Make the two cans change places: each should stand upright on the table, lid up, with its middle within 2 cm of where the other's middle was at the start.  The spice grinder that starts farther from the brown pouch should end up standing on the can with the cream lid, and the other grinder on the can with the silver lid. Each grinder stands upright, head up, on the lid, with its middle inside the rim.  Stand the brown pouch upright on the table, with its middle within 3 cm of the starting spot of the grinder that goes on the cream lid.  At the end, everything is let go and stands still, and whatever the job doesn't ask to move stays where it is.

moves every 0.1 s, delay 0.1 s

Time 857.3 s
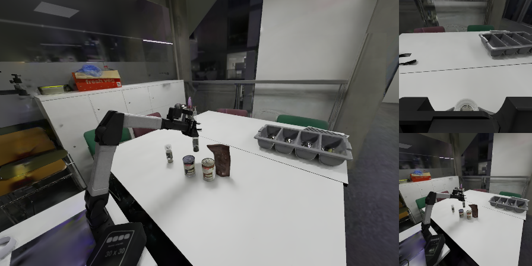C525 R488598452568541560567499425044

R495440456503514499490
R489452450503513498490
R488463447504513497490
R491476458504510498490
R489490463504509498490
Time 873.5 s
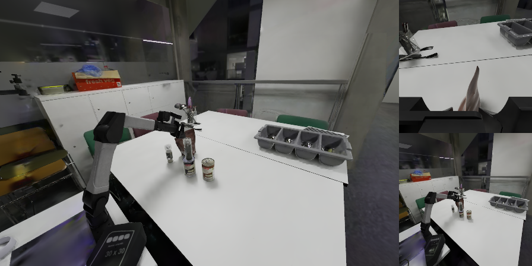C525 R463609469560545566571509430052

R502496501
R502497502
R496494496501500499522
R491494490500500499522
R482492480500500500513
R473492473
R467498470499500500500
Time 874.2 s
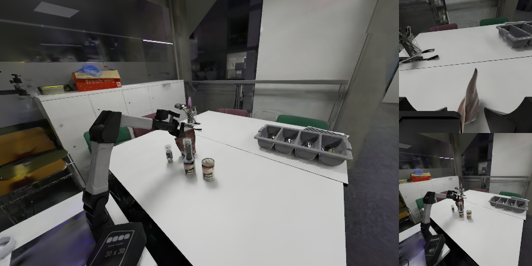C525 R461604466560543567571509430075

R464503470498499499500
R465512471
R467517471498499499500
R469520472498499499500
R470521473499499498500
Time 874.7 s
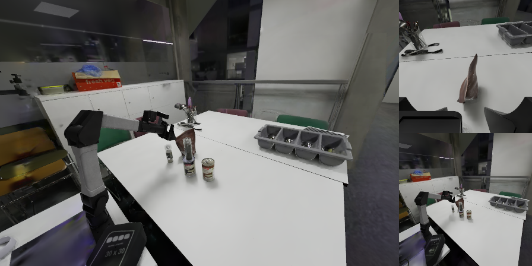C525 R447604453559545568573506432075

R470521475500498497500
R471523475500498497500
R473525476500498497500
R474526477500498497500
R475529478500498497500
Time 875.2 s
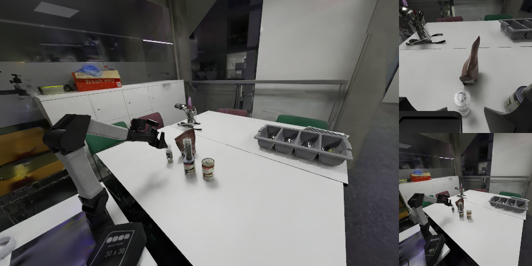C525 R434611442557545569576503435075

R475530479500498497500
R490530492500500497500
R505529504501501497500
R515522513502502498500
R516522513
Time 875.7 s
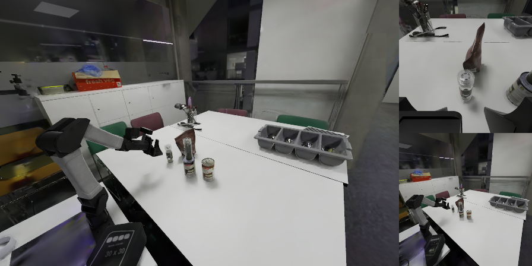C525 R427621438556545570578501437075

R511515509
R506507508
R502503507
R502504506
R501506504
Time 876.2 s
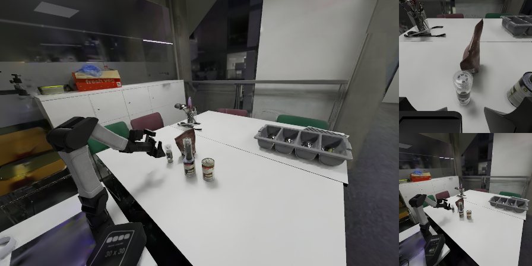C525 R431624439558544569576500436075

R501507504
R501508502
R501506501
R500503500
hold
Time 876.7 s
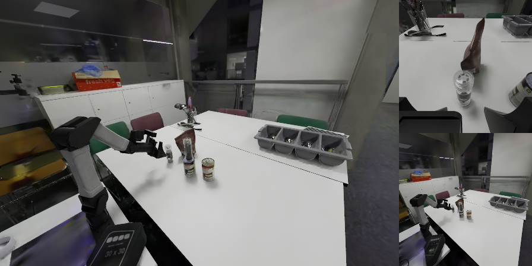C525 R431625440557544569577500436075

hold
R499502499
R499502499
R499502499
R499502499
R499502499
R499502499
R499502499
R503506504
R507510511
R514513521
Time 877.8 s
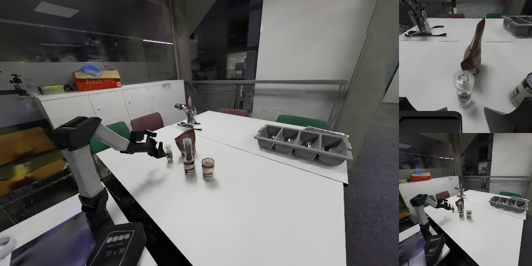C525 R431626441557544569577500436075

R521511529
R522503530504500498500
R519499526505499498500
R513495520505499498500
R510494517504499499500
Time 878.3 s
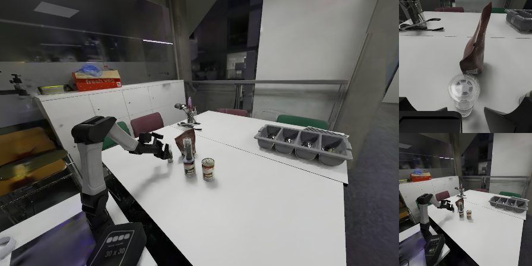C525 R437634448557547568577499436075

R507493512503499499500
R505493508503500499500
R504494505
R503495504
R503495504
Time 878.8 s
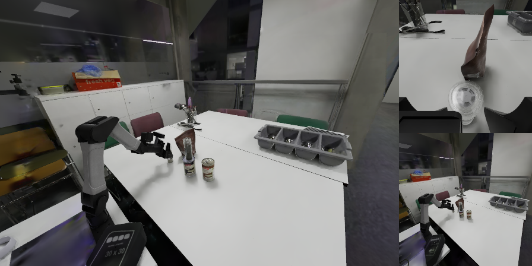C525 R438634451557545569577500437075

R503495504
R503495503
R503496503
R502498501
hold
hold
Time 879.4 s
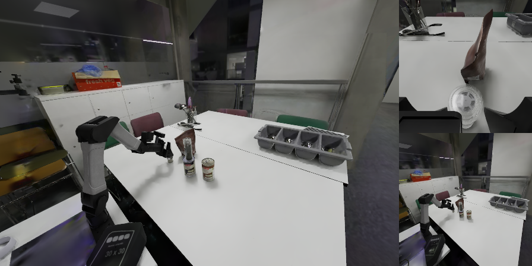C525 R439632452557544569577500436075

hold
hold
R500501499499500500460
R500500499499500500460
R500501499499500500460
R500501499499500500460
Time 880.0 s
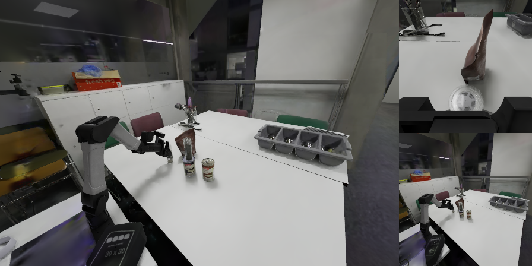C525 R439632452557543570577500436043

R500501499500500500460
R500501499499500500460
hold
R500488499
R500475499
R502455489
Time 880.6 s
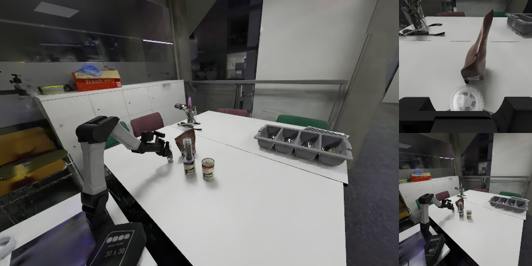C525 R439632452557544569577500436042

R505436479
R509434471504501499490
R511443466505501498490
R509463462503500499490
R502485467
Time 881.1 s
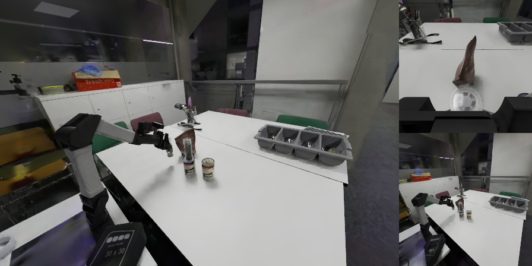C525 R444613444560542568575500434042

R501493464498498502490
R501490464498498502490
R503482459
R503479467
R504480469502498499490
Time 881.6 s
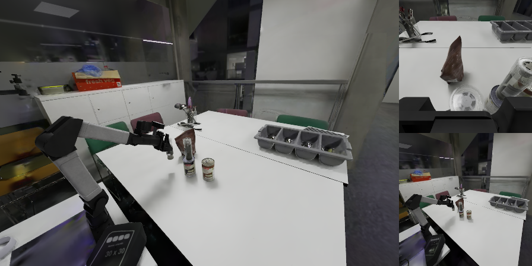C525 R448609429560545566574499433042

R505484469501497500490
R507486463500497501490
R506488469
R508486472
R510486475501496500490
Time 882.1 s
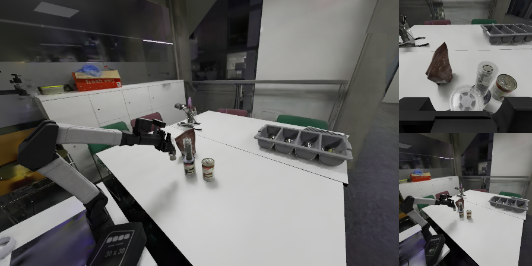C525 R455602416563544565572500431042

R514484472501496501490
R512481478502497499490
R516474484503496498490
R521470489504495497490
R528469488504495497490
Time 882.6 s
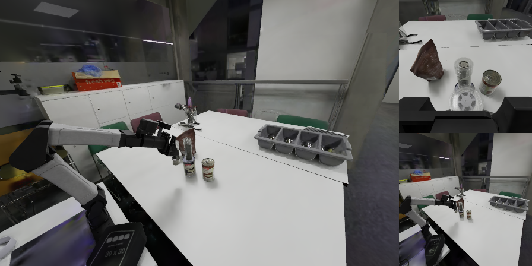C525 R463600404561548563571501430042

R524476490503497497490
R524485495502496498490
R526489500501495500490
R535487502502496499490
R530485500502497498490
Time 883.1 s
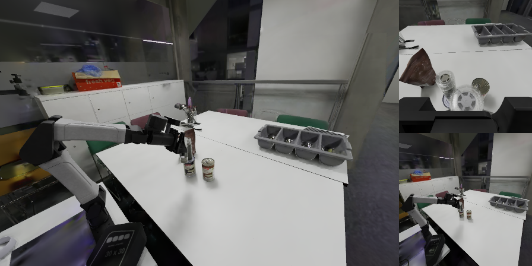C525 R476595400562546564571501430042

R529486506503497497490
R530488514503497497490
R537490518503497498490
R530491516502498498490
R530491517502498497490
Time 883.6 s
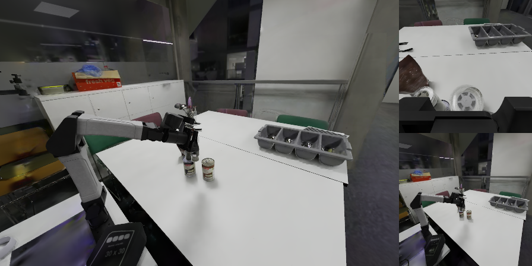C525 R491595402561547564571502430042

R530492520502498496490
R534494524503498496490
R527495521503498497490
R517502515503499497490
R509503511503499496490
